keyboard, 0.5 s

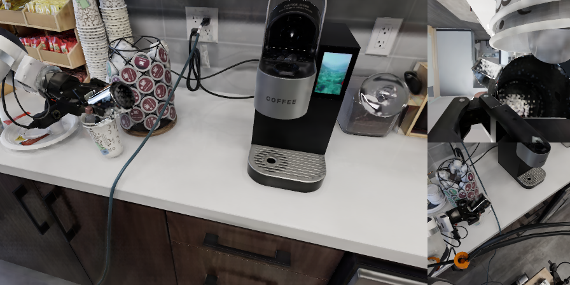R -260 319 583, 93 23 -28, 29 0 96, 70. Camera 490, 0 60 80, 100 0 0

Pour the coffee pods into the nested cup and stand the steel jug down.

> x40
